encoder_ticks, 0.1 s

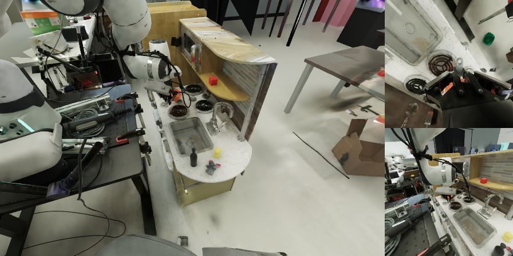R joints -19 59 31 -114 -69 157 13, 510 203 74, 3 9 -100, -79 61 3, 19. Camera 431 -603 662, 19 68 -71, 96 -27 0
1835,2717,2403,748,1267,3837,2192,19

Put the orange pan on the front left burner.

1899,2718,2398,777,1268,3819,2270,0
